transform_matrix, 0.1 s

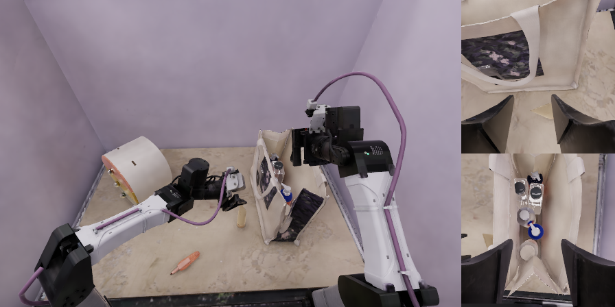R 349 -285 377, 79 6 -62, 8 -100 1, 67. L 311 -104 241, 17 -94 -29, -96 -10 -25, 52. Camera -86 -33 839, 70 -5 -71, -5 -100 2
right matrix: 0.614 0.079 0.786 0.349 0.057 -0.997 0.056 -0.285 0.787 0.011 -0.616 0.377; gripper: 0.067
left matrix: -0.202 -0.964 0.171 0.311 -0.319 -0.100 -0.942 -0.104 0.926 -0.245 -0.288 0.241; gripper: 0.052

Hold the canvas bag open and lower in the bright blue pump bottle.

right matrix: 0.622 0.077 0.780 0.349 0.059 -0.997 0.052 -0.285 0.781 0.014 -0.624 0.376; gripper: 0.068
left matrix: -0.203 -0.964 0.173 0.313 -0.316 -0.102 -0.943 -0.105 0.927 -0.246 -0.284 0.242
